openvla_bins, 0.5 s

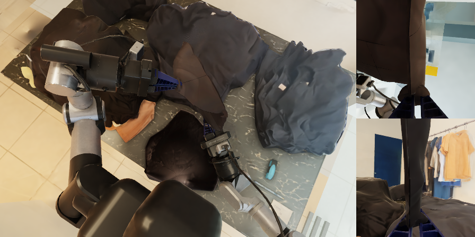R 110 -6 816, -39 -92 -4, 92 -39 6, 10. L 2 -92 564, 97 7 23, 24 -39 -89, 9. Camera 981, 0 -31 -95

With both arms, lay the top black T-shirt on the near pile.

145 131 129 140 177 110 1 101 147 142 127 130 135 0
